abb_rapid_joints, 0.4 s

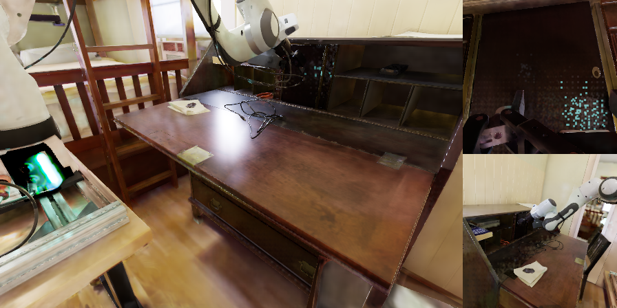R joints -28 43 11 -93 -45 185 34, 821 -200 134, 73 -12 -67, 17 98 1, 88. Camera -38 -641 274, 65 59 -48, 66 -75 -2
MoveAbsJ [-28.4,43.1,10.9,-92.6,-45.1,184.6,33.7], vmax, fine, tool0;
g_MoveTo 88.0;

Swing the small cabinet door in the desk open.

MoveAbsJ [-27.2,38.9,6.5,-99.3,-46.0,188.7,35.5], vmax, fine, tool0;
g_MoveTo 87.7;
